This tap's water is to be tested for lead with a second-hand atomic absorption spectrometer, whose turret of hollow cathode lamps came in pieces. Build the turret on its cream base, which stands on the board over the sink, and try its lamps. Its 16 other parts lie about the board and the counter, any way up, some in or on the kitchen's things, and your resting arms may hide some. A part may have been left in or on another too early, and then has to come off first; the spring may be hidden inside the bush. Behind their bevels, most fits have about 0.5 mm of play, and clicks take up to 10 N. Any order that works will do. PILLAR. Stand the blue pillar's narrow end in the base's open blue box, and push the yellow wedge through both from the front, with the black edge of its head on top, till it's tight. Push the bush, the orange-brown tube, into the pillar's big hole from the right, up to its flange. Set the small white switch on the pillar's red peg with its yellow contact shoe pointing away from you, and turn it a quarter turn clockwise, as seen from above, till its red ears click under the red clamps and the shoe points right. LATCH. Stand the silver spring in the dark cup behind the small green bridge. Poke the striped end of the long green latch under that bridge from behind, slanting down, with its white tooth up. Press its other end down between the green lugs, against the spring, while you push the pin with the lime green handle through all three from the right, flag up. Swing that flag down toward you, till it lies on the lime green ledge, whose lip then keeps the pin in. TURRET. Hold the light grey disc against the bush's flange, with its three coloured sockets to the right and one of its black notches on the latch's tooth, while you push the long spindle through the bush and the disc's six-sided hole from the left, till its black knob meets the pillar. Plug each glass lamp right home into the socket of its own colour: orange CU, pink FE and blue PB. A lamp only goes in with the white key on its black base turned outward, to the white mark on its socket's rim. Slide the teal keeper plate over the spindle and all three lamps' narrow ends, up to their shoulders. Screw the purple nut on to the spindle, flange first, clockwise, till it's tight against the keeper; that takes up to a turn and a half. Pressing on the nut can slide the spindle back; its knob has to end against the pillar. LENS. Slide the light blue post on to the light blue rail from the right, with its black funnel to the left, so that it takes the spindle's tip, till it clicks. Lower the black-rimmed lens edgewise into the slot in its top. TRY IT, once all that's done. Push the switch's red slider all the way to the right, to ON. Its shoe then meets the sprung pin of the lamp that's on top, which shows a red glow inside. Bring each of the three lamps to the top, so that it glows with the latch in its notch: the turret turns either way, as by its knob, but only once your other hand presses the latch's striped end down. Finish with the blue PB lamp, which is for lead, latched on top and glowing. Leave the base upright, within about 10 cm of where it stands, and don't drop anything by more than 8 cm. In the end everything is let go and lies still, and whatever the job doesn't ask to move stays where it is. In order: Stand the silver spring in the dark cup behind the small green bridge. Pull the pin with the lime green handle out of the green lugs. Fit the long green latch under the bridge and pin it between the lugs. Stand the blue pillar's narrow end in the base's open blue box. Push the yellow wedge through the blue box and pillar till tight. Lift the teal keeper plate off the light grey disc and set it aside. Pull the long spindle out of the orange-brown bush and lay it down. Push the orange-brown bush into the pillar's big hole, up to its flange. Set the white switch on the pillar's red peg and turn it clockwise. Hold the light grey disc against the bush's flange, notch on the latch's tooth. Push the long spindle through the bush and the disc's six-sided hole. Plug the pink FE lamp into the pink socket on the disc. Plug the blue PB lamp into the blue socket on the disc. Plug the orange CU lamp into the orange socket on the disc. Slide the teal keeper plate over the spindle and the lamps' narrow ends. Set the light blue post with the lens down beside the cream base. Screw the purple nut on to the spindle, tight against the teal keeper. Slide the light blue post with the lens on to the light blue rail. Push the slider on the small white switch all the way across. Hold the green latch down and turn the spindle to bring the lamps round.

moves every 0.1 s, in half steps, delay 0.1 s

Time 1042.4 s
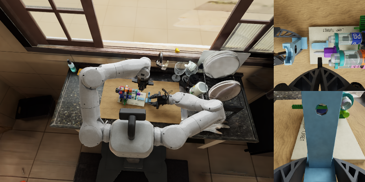C562 R523791384411543516518501598036e609703329 L511752389499600499402500518005e443662356

R492498503
R492498503 Le508492493
R492498503 Le508492493
R492498503
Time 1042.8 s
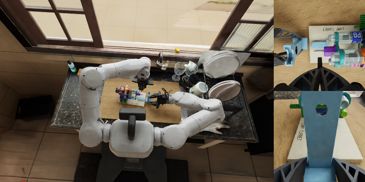C562 R523792385411543516518501598036e608704330 L511752389499600500402500518005e444661356

R494500502
R494498502
R492498503502500502490
R492498499
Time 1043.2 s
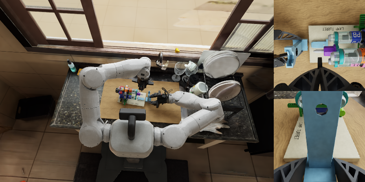C562 R524792387411543516518500598036e607704331 L511752389499600500402499518005e444661355

R492496495
R492496495
R494496496
R494496496
R494496496
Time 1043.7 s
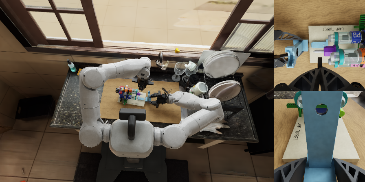C562 R523792387411543517518500598036e607704331 L511752389499600500402499518006e444661355

R496498496
hold
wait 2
R496502504498498500490
R492504507
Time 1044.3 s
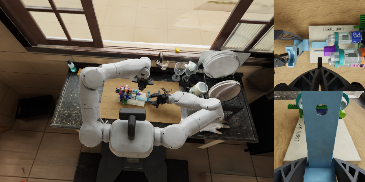C562 R523792386411542516518500598036e607704331 L511752389499600500402499518006e444661355

R495504508
R498506504
R498508504
R500506504
